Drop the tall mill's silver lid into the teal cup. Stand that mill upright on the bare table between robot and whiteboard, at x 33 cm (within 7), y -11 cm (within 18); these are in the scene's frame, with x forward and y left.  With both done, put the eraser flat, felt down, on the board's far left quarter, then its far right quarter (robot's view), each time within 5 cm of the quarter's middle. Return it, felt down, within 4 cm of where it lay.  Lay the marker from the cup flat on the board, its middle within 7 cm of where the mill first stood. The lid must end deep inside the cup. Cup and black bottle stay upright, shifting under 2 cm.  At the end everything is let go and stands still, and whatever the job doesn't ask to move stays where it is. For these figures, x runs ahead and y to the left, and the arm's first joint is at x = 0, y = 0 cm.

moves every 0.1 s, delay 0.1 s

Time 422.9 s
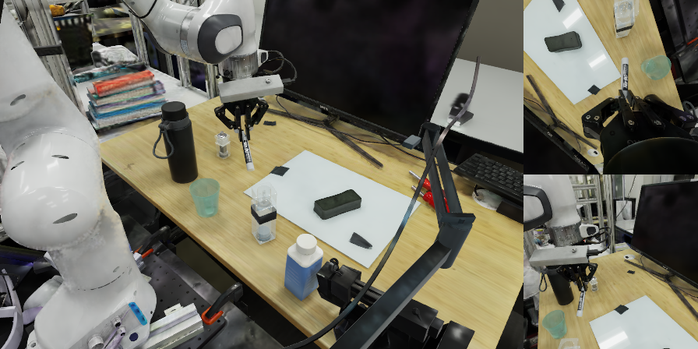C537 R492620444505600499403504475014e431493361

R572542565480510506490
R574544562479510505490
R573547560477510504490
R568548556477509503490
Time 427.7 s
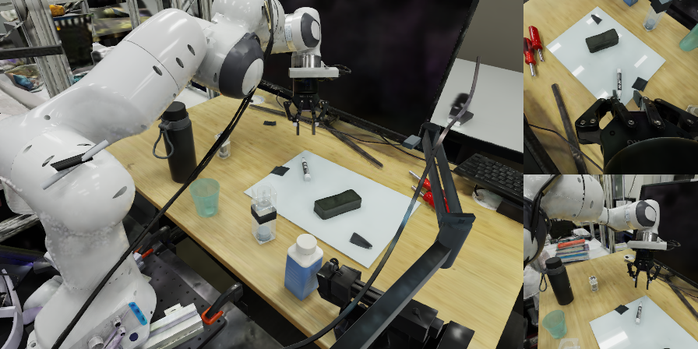C537 R534638479501586449400500498042e476556413

R499495495497498500500
R499495496497498500500
R499494497
R499495498
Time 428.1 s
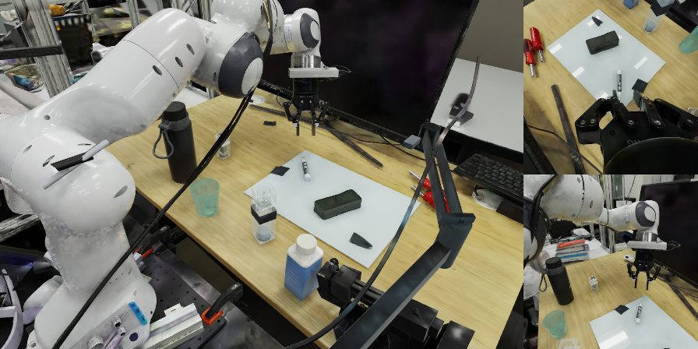C537 R534638478502585447400500497042e476556413

R500495500
R501496500
R501497500
R501498500
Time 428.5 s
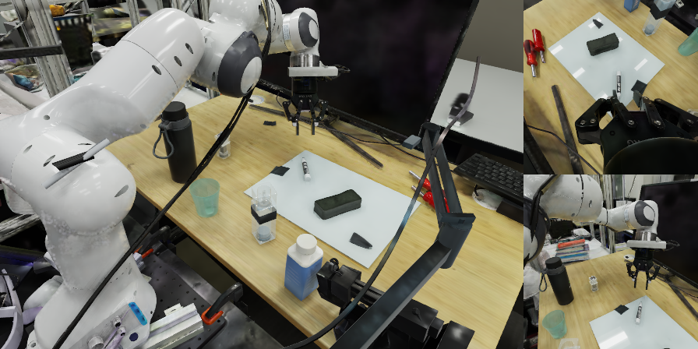C537 R534637477502584446400500496042e475556413

hold
hold
hold
hold
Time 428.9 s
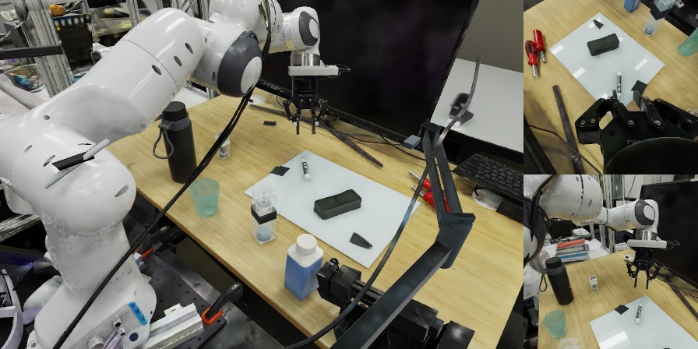C537 R534637478502584446400500496042e475556413

hold
hold
hold
hold
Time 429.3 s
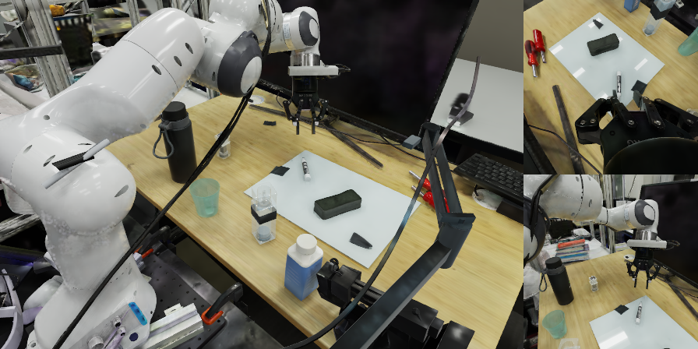C537 R534637478502584446400500496042e475556413

hold
hold
hold
hold
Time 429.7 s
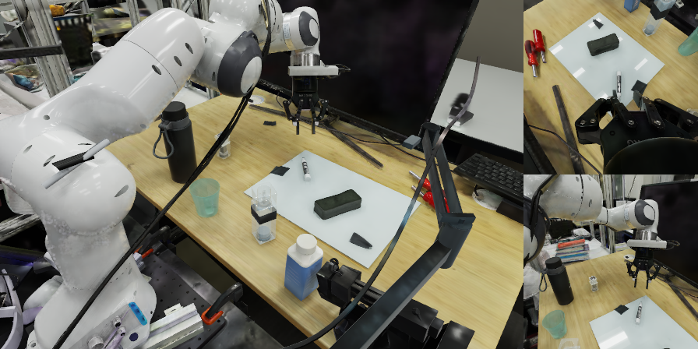C537 R534637478502584446400500496042e475556413

hold
hold
hold
hold
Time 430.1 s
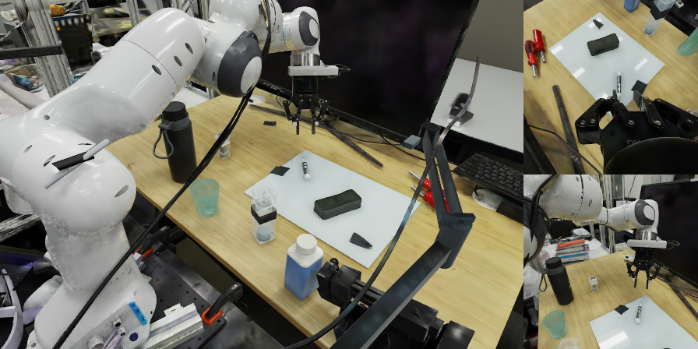C537 R534637478502584446400500496042e475556413

done
